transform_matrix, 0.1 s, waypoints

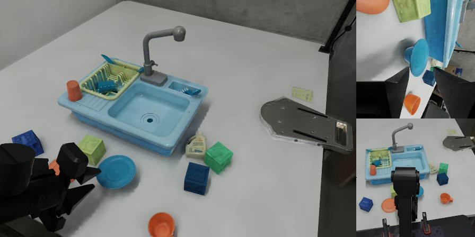R 354 -84 87, 77 -24 -59, 56 -19 81, 41. Camera 204 -360 569, 62 28 -73, 43 -90 2
matrix: 0.304 0.559 0.771 0.354 0.953 -0.188 -0.239 -0.084 0.011 0.807 -0.590 0.087; gripper: 0.041

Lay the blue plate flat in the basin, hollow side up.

matrix: 0.296 0.553 0.779 0.358 0.955 -0.189 -0.229 -0.086 0.021 0.811 -0.584 0.080; gripper: 0.042
